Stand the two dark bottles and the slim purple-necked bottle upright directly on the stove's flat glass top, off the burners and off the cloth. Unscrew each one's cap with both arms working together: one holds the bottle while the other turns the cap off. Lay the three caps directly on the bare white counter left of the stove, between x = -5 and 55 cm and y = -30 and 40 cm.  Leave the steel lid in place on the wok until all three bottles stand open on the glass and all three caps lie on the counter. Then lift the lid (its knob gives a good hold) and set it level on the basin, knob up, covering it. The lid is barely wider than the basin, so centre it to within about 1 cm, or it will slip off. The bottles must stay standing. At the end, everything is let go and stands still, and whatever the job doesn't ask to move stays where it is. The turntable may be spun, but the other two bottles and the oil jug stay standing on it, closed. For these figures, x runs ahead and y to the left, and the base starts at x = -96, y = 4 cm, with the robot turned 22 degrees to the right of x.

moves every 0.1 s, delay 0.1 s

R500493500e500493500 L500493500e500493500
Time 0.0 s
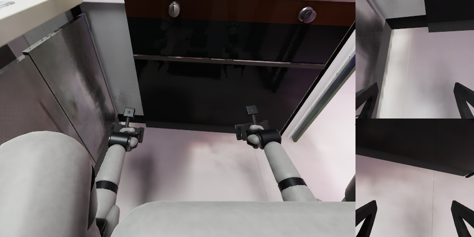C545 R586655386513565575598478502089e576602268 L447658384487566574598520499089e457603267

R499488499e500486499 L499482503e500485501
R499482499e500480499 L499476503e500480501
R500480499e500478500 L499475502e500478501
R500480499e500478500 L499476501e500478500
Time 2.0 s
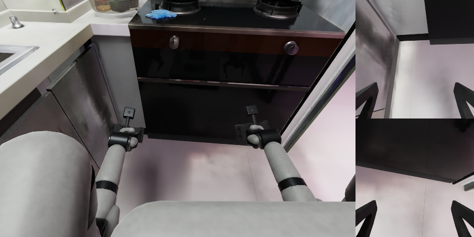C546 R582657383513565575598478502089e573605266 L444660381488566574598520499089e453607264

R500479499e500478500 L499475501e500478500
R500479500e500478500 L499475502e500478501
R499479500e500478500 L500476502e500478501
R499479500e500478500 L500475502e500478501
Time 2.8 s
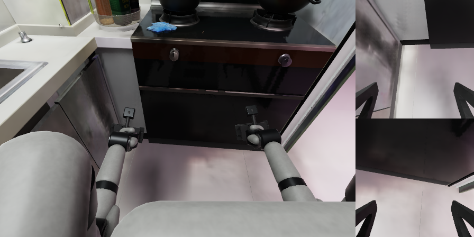C546 R584654384513565575598478502089e574602266 L445657381487566574598520499089e455603264

R500478500e500478500 L499475502e500478501
R500478500e500478500 L499475502e500477501
R500479500e500478500 L500475502e500477501
R499479500e500478500 L500475502e500478501
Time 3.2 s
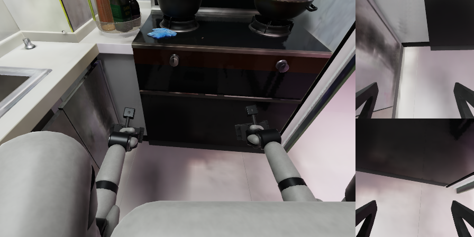C546 R588653386512565575598478503089e579600268 L449656382487566574598520500089e460602265

R499479499e500478500 L499475502e500478501
R500479499e500478499 L499475502e500478501
R500479500e500478500 L499475502e500478501
R500479500e500478500 L500475502e500478501
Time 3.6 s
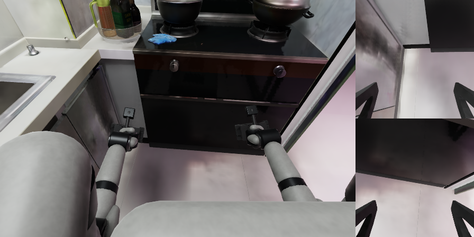C545 R583651387513565575598478502089e574599269 L445654384487566574598520499089e455600267

R500479500e500478500 L500475502e500478501
R500478499e500478500 L500476501e500478500
R499479499e500478500 L499476501e500478500
R500479500e500478500 L500476501e500478500
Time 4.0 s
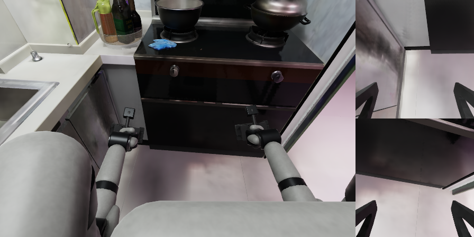C546 R584656385513565575598478502089e575604267 L446659383488566574598520499089e456605265

R500478500e500478500 L500477501e500478500
R500479500e500478500 L500477501e500478500
R500479500e500478500 L500477501e500478500
R499479500e500478500 L499477501e499478500
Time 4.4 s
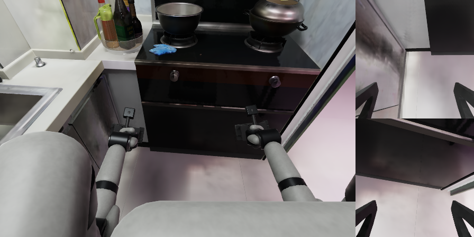C546 R580657386513565575598478502089e571604268 L441660383487566574598520500089e452606266

R499479499e500478500 L499477500e499478500
R500479499e500478500 L500477500e500478500
R500478500e500478500 L500477501e500478500
R500479500e500478500 L500477501e500478500
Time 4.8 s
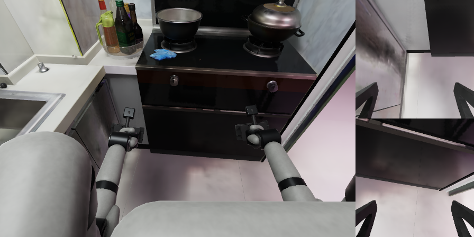C546 R584654386513565575598478501089e574602268 L446657384488566574598520498089e455603267

R500479500e500478500 L500477500e500478500
R500479499e500478500 L500477500e500478500
R500478500e500478500 L500477501e500478500
R500479500e500478500 L500477501e500478501
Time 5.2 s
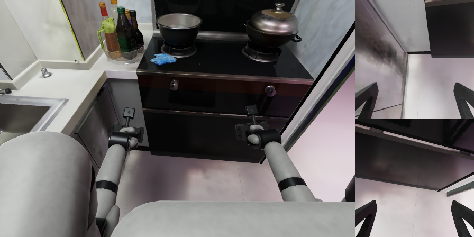C546 R586654386513565575598478502089e578602268 L448657383487566574598520500089e458603266

R499479500e500478500 L500477501e500478500
R499479499e500478500 L500477500e500478500
R500479499e500478500 L500477500e500478500
R500479500e500478500 L500477501e500478500
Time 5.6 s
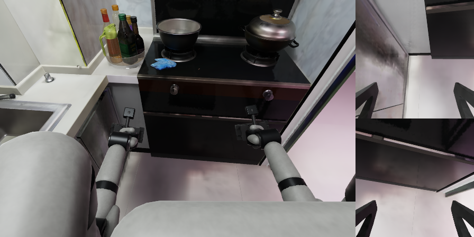C545 R583655387513565575598478502089e574603270 L444658385487566574598520499089e455604268

R500484500e500484500 L500483501e500484501
R500491500e500491500 L500490501e500491500
R500497499e500496500 L500495501e500496500
Re500498500 L500497501e501497500
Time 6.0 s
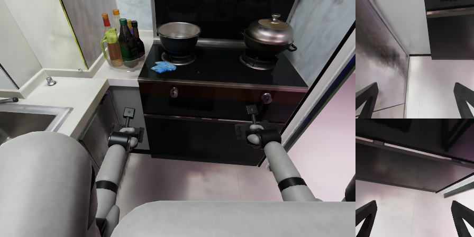C546 R584653386513565575598478501089e574602268 L446657384488566574598520498089e455603267

Re500498500 L500498500e501498500
Re500498500 L500498500e500498500
L500497501
L500498501
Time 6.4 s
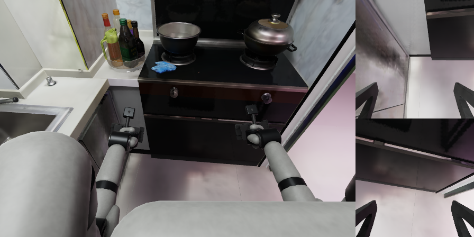C546 R584653386513565575598478501089e574601268 L446657384488566574598520498089e455603267

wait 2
R500493500e500492500 L500492500e500492500
R500486500e500485500 L500485500e500485500
R500480500e500480500 L500479500e500480500
R500479500e500478500 L500478500e500478500
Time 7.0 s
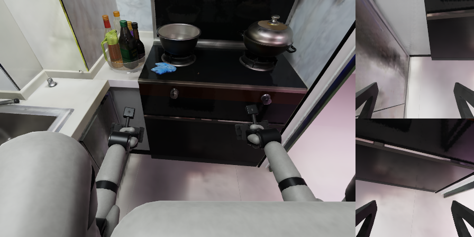C546 R587654388513565575598478502089e577602270 L449657386488566574598520499089e458604269

R500479500e500478500 L500478500e500478500
R500479500e500478500 L500478500e500478500
R500478500e500478500 L500479500e500478500
R500479500e500478500 L500478500e500478500
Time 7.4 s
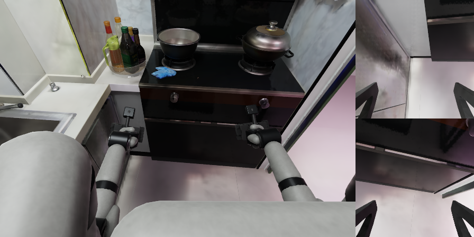C545 R585654386513565575598478502089e575602269 L446657385488566574598520499089e456604268

R500479500e500478500 L500478500e500478500
R500479500e500478500 L500478500e500478500
R500479500e500478500 L500478500e500478500
R500479500e500478500 L500478500e500478500
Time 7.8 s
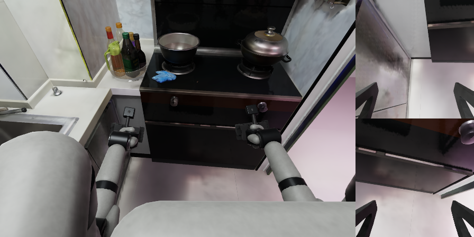C546 R584655385513565575598479502089e575603267 L446658383487566574598520499089e456604265

R501479499e500478500 L500478500e500478500
R501479499e500478500 L500479500e500478500
R500479500e500478500 L500479500e500478500
R500482500e500482500 L500482500e500482500
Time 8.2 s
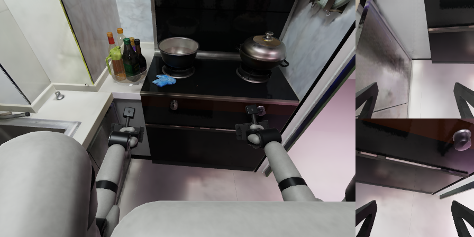C545 R586652388512565575598479503089e578600270 L448655385487566574598520500089e458602268

R501489500e499489500 L500489500e500489500
R501495500e499494500 L499495500e500494500
Re498496500 Le500496500
Re498496500 Le500496500
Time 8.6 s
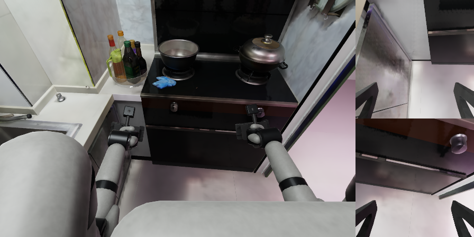C546 R582651388513565575598479501089e572600271 L444654387488566574598519498089e452601270

Re498496500 Le501496500
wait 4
R496498496501499501500 L503496503501502501500
R492497493501497501500 L505492505501504501500
R483496484503494503500 L512480514503508502500
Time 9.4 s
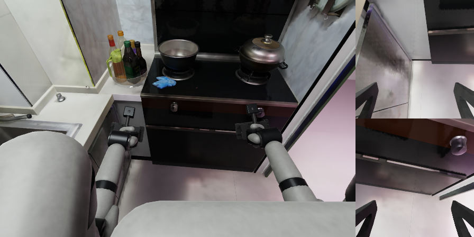C546 R581650388512564576598479502089e572600269 L444654387489566574598520498089e452601270

R476497476503491505500 L515468521506511503500
R470497470504489506500 L522457529508516504500
R471496470505489505500 L523453531508518505500
R470495470505489505500 L524449531508520506500
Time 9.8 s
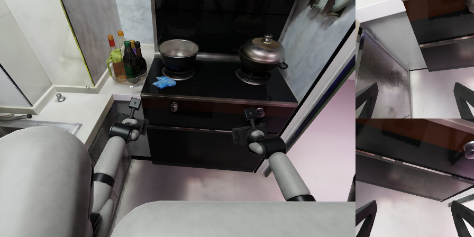C546 R573647381501561579598484511089e575603260 L450645393497562578596523485089e449599272

R469495471505489506500 L525447530508521507500
R469494471505489506500 L528448523507523509493
R469494470505489505500 L531448517506525510493
R468494470505488506500 L528451511505525511494
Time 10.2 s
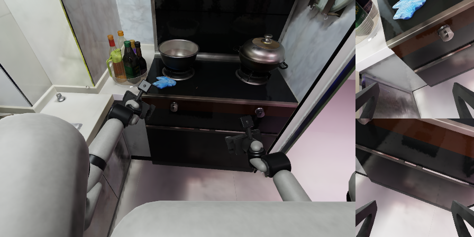C546 R560644369484553583596490526089e578603245 L463625404519555581584534457084e440590280

R469494470504488506500 L523454507504525513500
R469493470504489506500 L519458499502526515495
R468492471505489506500 L518459492500527517500
R468493470505489506500 L504465483497525519495
